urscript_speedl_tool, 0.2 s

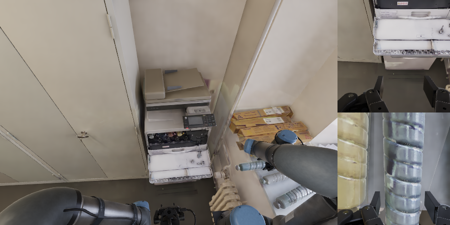R 592 950 457, 1 100 0, 13 0 -99, 62. L -6 904 208, -7 71 71, 99 0 11, 57. Camera 983, 0 72 69, 100 0 0

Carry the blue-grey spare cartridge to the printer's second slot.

speedl(in_tool([-0.001, 0.002, 0.041, 0.00, 0.00, 0.00]), a=5) # right
rq_move(74) # right
speedl(in_tool([0.000, 0.000, 0.000, 0.00, 0.00, 0.00]), a=5) # left
rq_move(88) # left
